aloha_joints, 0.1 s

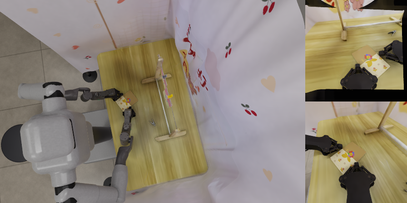R joints 37 22 -98 -82 41 4 -3, 291 144 11, 23 81 -54, 96 -28 0, 0. L joints 53 15 4 -110 -12 -2 8, 250 250 11, 84 -2 -54, -3 -100 -1, 0. Camera 419 -20 1446, 3 12 -99, 98 -19 0
[0.927, 0.266, 0.073, -1.921, -0.210, -0.027, 0.131, 0.00, 0.651, 0.391, -1.704, -1.426, 0.713, 0.075, -0.049, 0.00]

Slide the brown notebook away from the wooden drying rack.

[0.961, 0.274, 0.077, -1.923, -0.204, -0.055, 0.112, 0.00, 0.638, 0.419, -1.720, -1.464, 0.700, 0.069, -0.056, 0.00]
